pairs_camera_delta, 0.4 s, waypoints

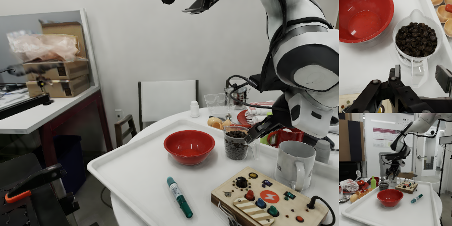R 239 67 596, -29 53 80, 85 -23 47, 50. Camera 412, -7 -92 -38

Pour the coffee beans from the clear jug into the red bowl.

position x=+2 y=+11 z=+13 rotation rx=-0.5 ry=+0.3 rz=-2.0 grip=-1
